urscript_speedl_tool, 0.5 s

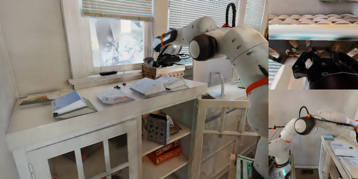R 184 198 1223, -22 86 47, -87 4 -49, 63. Camera 277, -1 27 96, 100 3 0

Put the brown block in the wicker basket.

speedl(in_tool([0.015, 0.002, 0.031, -0.01, 0.02, -0.01]), a=5)
rq_move(187)
